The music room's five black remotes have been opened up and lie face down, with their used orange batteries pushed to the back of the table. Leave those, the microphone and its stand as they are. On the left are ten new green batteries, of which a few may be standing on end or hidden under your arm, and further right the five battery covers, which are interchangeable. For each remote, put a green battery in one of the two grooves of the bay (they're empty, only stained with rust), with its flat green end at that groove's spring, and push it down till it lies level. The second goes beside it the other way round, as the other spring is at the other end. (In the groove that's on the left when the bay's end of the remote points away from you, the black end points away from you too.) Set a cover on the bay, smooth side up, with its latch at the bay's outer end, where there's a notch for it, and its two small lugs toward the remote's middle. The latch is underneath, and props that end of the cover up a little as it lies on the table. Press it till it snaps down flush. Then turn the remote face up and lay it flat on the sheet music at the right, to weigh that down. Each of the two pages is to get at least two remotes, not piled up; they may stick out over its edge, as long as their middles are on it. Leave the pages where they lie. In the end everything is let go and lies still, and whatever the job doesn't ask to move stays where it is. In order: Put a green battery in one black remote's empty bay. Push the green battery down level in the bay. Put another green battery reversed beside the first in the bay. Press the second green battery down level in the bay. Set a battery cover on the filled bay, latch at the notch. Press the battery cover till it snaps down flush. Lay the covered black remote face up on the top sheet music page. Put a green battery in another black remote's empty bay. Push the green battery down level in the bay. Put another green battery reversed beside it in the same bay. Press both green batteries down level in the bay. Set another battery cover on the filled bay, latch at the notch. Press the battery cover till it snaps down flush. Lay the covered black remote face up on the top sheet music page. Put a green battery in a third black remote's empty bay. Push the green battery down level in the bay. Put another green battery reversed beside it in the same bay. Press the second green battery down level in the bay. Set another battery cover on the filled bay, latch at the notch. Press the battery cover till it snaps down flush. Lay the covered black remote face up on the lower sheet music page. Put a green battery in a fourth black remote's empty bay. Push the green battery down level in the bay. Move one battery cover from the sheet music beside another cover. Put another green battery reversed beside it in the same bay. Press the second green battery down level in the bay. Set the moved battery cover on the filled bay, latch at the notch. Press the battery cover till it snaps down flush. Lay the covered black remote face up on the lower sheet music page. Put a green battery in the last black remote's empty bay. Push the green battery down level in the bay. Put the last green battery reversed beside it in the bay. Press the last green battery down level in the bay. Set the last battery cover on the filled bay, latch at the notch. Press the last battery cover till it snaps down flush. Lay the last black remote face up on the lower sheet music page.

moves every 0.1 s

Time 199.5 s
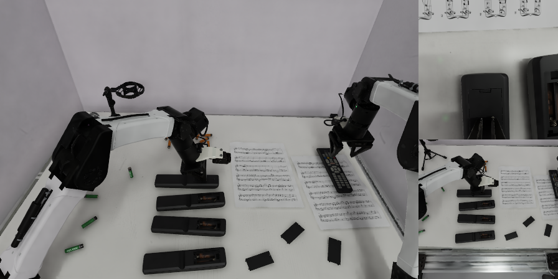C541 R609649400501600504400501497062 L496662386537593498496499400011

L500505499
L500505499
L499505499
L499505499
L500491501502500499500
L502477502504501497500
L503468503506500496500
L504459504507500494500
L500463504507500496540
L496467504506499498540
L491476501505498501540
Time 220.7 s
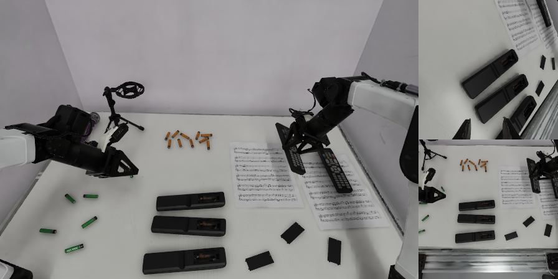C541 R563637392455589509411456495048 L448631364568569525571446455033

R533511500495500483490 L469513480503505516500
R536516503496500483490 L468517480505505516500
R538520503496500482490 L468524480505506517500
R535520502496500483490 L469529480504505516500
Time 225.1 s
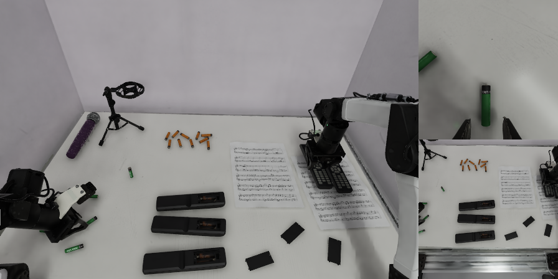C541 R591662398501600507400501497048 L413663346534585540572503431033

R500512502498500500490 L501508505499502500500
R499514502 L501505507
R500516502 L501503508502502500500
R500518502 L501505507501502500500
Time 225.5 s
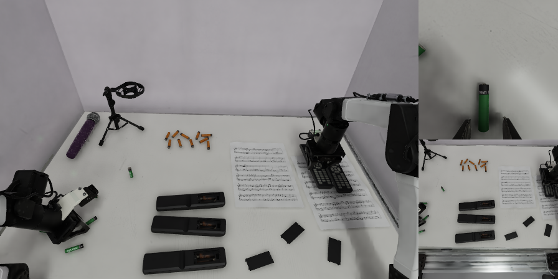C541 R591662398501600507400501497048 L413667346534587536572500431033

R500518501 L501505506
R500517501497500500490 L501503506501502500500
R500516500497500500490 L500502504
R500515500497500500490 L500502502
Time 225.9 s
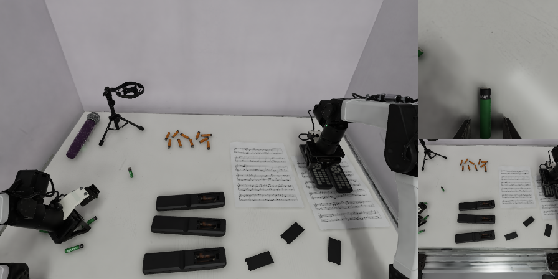C541 R591663398501600507400501497048 L414667347535586536572499430033

R499514500497500500490 L500501502
R500513500 L499501502
R500512501 L499501502
R500506502 L499500502
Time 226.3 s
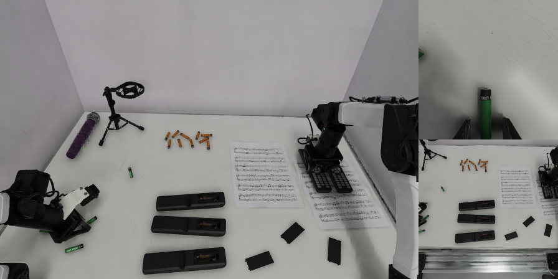C541 R591666397501600503400501497048 L414667347536586536571500430033

R499499503
R499499503
R499499503
R499499502
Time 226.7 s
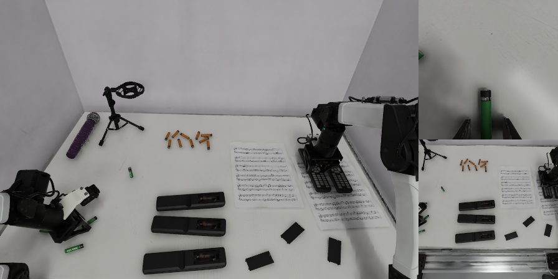C541 R591667398501600504400501497048 L414667347536586536571500429033

hold
hold
hold
R500499500500500500515 L499500501500500501468
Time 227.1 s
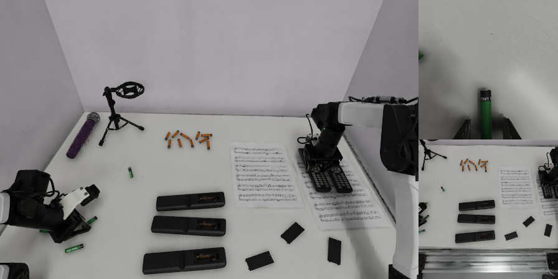C541 R591667398501600504400501497048 L414667347536586536571500429025

R500499500500500500515 L499500501500500501468
R500499500500500500513 L499501500500499501483
L499501498499499501492
L499502498499499501492
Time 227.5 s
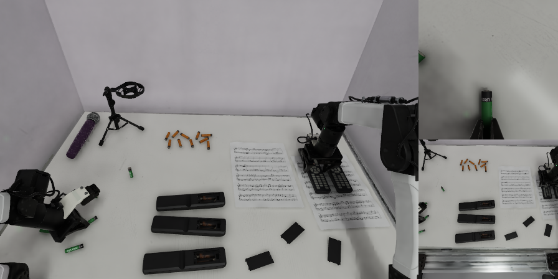C541 R591666399501600504400501497062 L414667348536586536571500429009

L498502498499499501492
R500484503503500500500 L498491503502499501492
R500468508506500501500 L498480508505499502492
R500455505504500500500 L501462505504499501492
R500445500501500500500 L504445505504500501492
R500450493498499500500 L516442503503502500492
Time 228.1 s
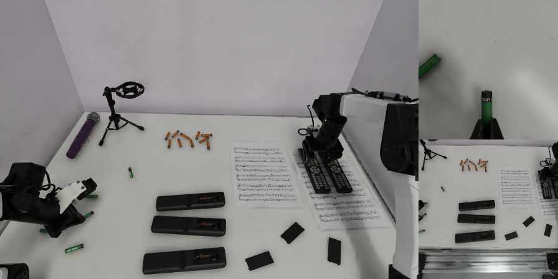C541 R590659402501600508400501497062 L413658349533586539571504430009

R501459487497500500500 L529452495499505500492
R501470483495500500500 L537466486495506499492
R501478484496499500500 L525478489495502499492
R501481489 L526484493497501500492
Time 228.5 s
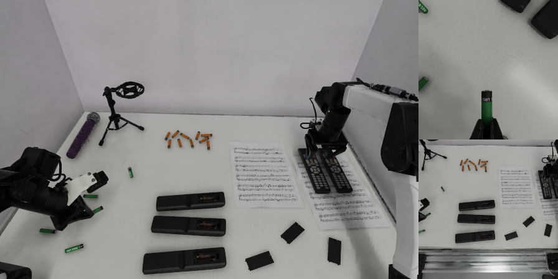C541 R591653400501600504400501497062 L423650345535588532565502424009

R500485492 L531489495498503501492
R500486494 L543491494498507501492
R500486496 L536489500499504500492
R500486496 L536488502501503500492
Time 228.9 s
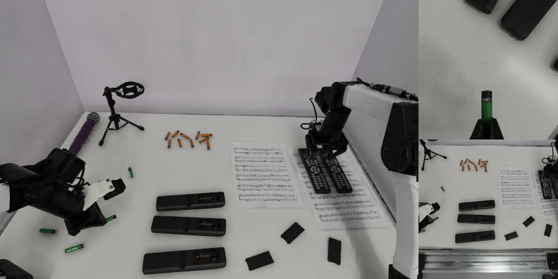C541 R591652399501600502400501497062 L433652340534592522557498418009

R500486497 L539486503503504500492
R500488499 L548483501504507499492
R500493499 L541483505504505497492
L542484505504505497492
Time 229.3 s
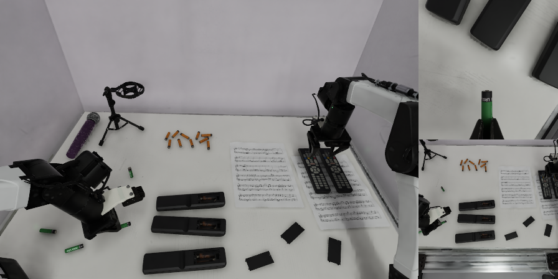C541 R591648399501600505400501497062 L443652336531594515549498413009

R500504500 L545484503505506497492
R500504500 L554484499504510497492
R500504500 L546484502505507496492
R500504500 L545484503504506496492
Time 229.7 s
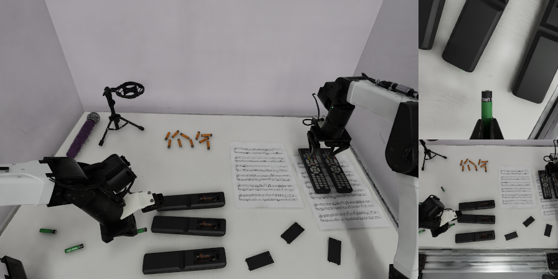C541 R591648399501600505400501497062 L454652333528595511539499408009

R500504500 L547484501504507496492
R500504500 L555484497503510497492
R500504500 L545486498503508497492
R500504500 L544487496502508497492
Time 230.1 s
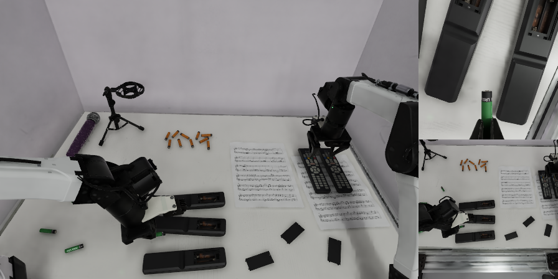C541 R591648399501600505400501496062 L465652331527596508529500404009

R500504500 L544487495502509498492
R501504500 L552487492502511499492
R500504500 L544487493502509498492
R500503500 L539491493501508498492
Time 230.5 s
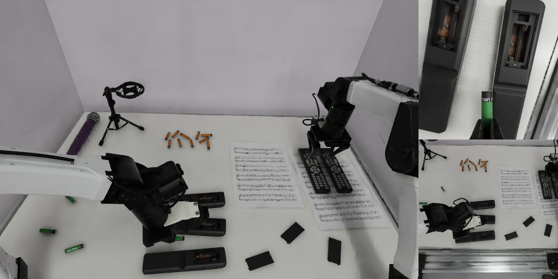C541 R591648399501600505400501496062 L477652328525597505519500402009

R500503499 L534494494501507498492
R500503500 L536495494501507498492
R500503500 L535496494502507497492
R500503500 L530493495502506497492
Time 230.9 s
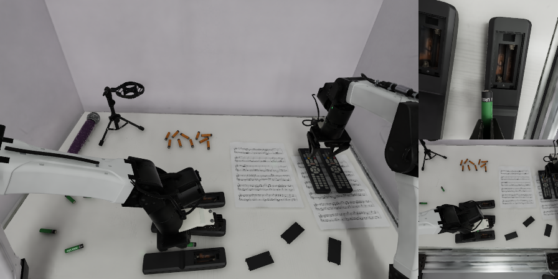C541 R591649399501600504400501496062 L485655326523597503514499401009

L526491497502506496492
L523492498502505496492
L519494497501504497492
L517495496501504497492
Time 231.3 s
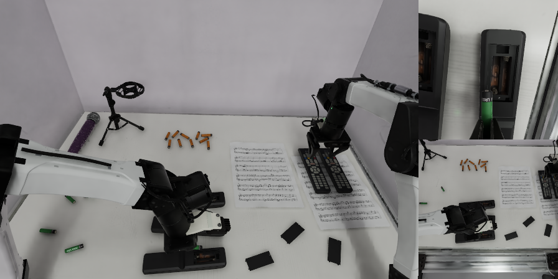C541 R591649399501600504400501496062 L488657326521598502511499401009

L517495496501504497492
L517495497501504497492
L517494497501504496492
L516491498501503496492
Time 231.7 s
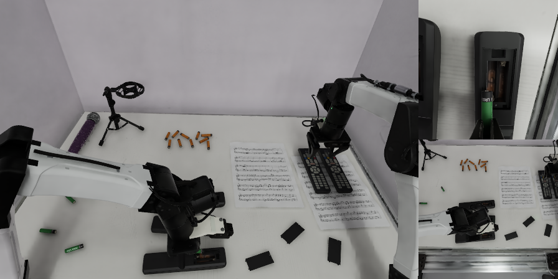C541 R591649399501600504400501496062 L489659325519598501510499400009

L514489499501503495492
L514487500502503495492
L513488500502502495492
L513488500502502495492
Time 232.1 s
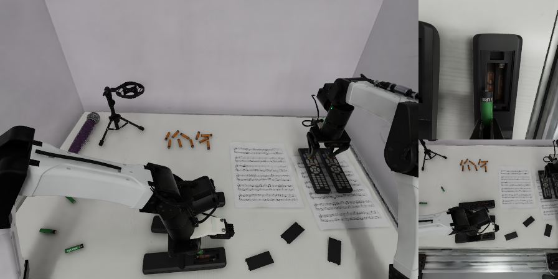C541 R591649399501600504400501496062 L490658324520598501509499400009

L512489500501502495492
L509492500501502496492
L505494500501501497492
L503496500
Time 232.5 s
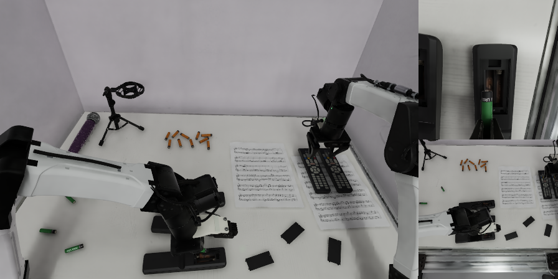C541 R591649399501600504400501496062 L492657324522598501507500400009

L503496500
L503496500
L502497500
L501497500
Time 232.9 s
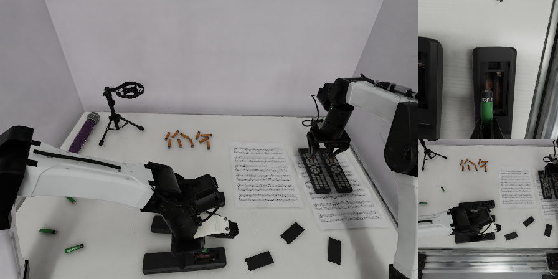C541 R591649399501600504400501496062 L492657324523597502507500400009

L501497500
L500497500
hold
hold
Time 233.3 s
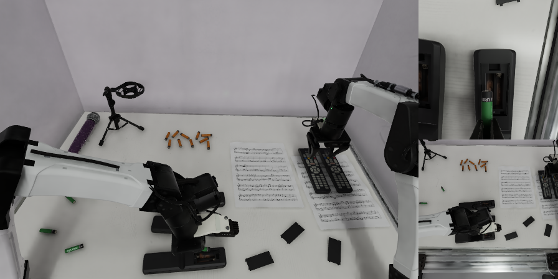C541 R591649399501600504400501496062 L493656325524597502507501400009

hold
L499501499
L499501499
L499501499
L499501499
L499501499
hold
L499503498499501501492
L500504497498502501492
L501508497
L502511498
L502513499
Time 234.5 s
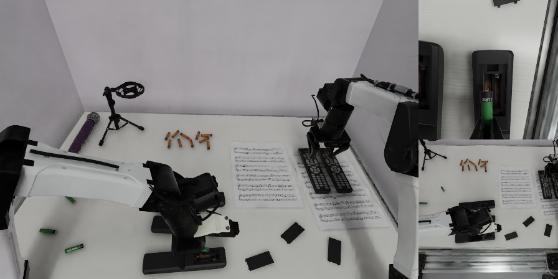C541 R591649399501600504400501496062 L493656324525597501506500400009

L503515499
L502518499498501502492
L502521499498501503492
L501521499498501504492
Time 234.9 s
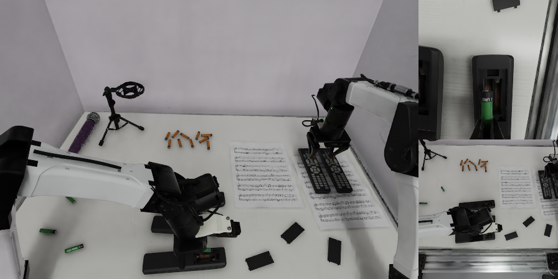C541 R591649399501600504400501496062 L494657324525597501506499400009

L500520499498501504492
L500517499498501503492
L501514499
L501513499
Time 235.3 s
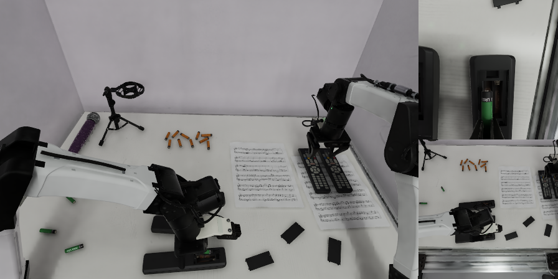C541 R591649399501600504400501496062 L494658324524597500506499400009

L500513499
L499513499
L499513499499501503492
L499512499
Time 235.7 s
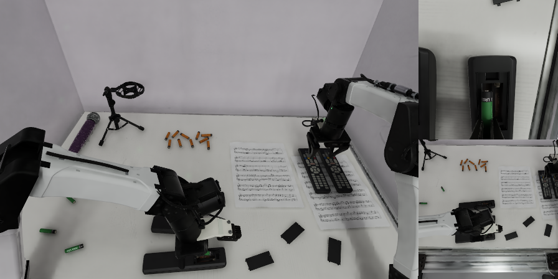C541 R591649399501600504400501496062 L494661324523597500506498400009

L499507500
hold
hold
hold
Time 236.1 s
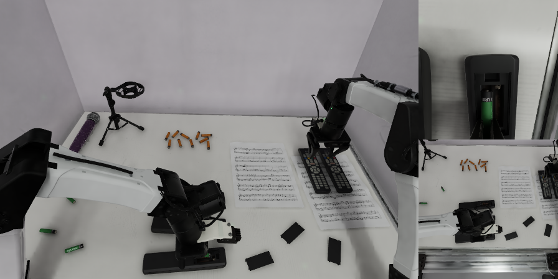C541 R591649399501600504400501496062 L494662324522598499505498400009

hold
L504498500500500498492
L507498500499500497492
L507498500499500497492
L505498500
L504498501
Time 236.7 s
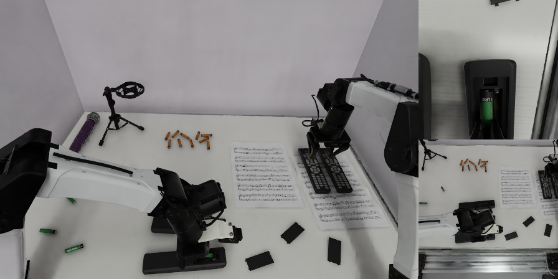C541 R591649399501600504400501496062 L495662324524597498505497400009

L503499501
L502499501500499499514
L502499501500499499510
L502499501500499499509
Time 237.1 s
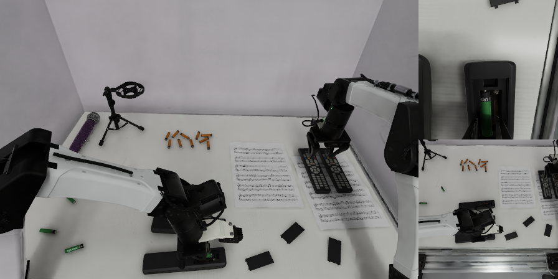C541 R591649399501600504400501496062 L496662324524597498505497400019

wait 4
L501494501501499499500
L503489502501499497500
L504480503502499495500
L506471503503500492500
L506470503503500492500
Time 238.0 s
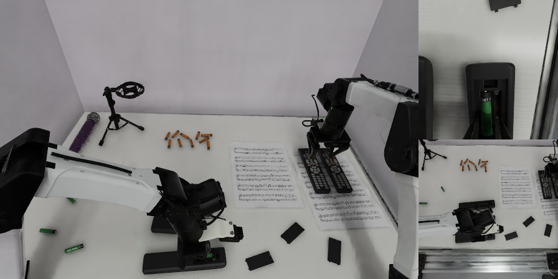C541 R591649399501600504400501496062 L496660324526596499505498400019

L506471503503500492500
L504479502499489494500
L502486502494478496500
L502488501487458497482
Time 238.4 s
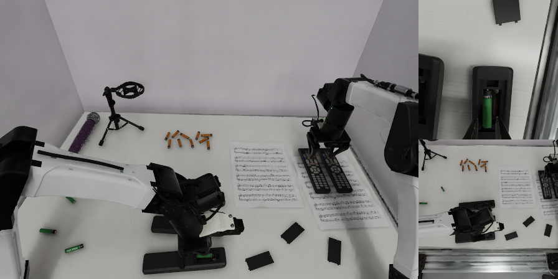C541 R591649399501600504400501496062 L497657324530596500515495401014

L502488501481443497482
L502488501477432497492
L502488501475426497500
L501489502474422497500
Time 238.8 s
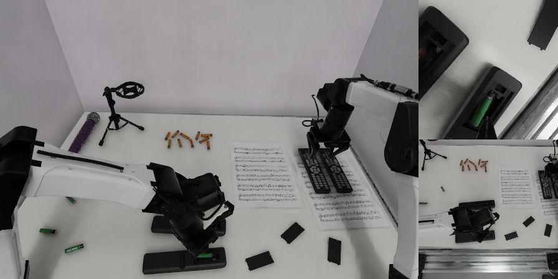C541 R591649399501600504400501496062 L498656324530595499567478429000

L501489502473421497500
L501489502477430497500
L500490502481441497500
L499495502488460499500
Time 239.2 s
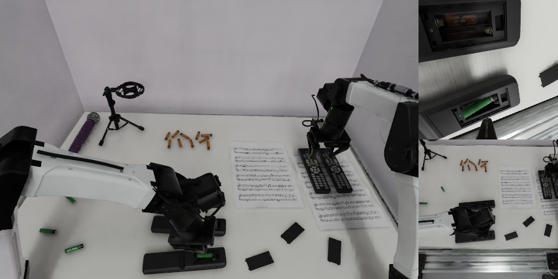C541 R591649399501600504400501496062 L498656324531595499594469488000

L497499502493475501500
L495503501496487502500
L495503501498493502500
L494505501499496503500
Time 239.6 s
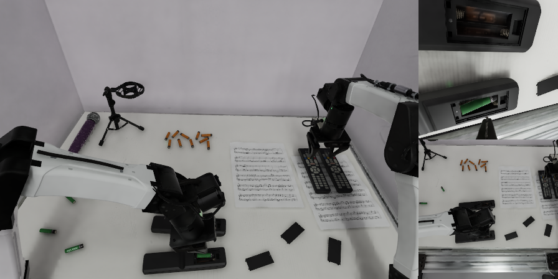C541 R591649399501600504400501496062 L498656324531595499595469503000

L492508500499497505500
L491511500499498506500
L490513499499498507500
L490511499499498506500
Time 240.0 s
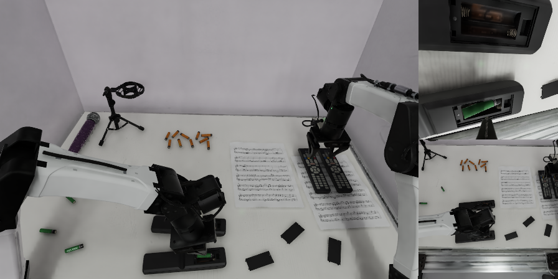C541 R591649399501600504400501496062 L498658324529596498596471505000

L490508500500499505500
L491505500500499505500
L491505500500499505500
L491505500500499505500
L491505500500499504500
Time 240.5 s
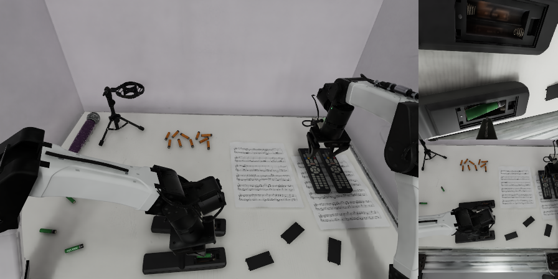C541 R591649399501600504400501496062 L497659324528596497596472505000

L493504500501499504500
L495503501
L496502501
L497502501
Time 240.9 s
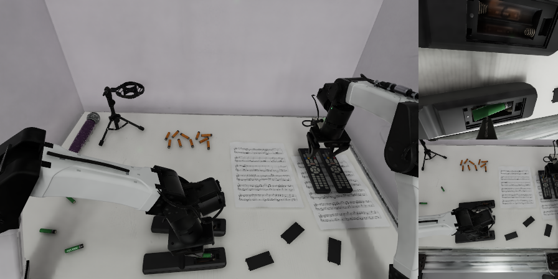C541 R591649399501600504400501496062 L495660323525597497597475506000

hold
hold
hold
hold
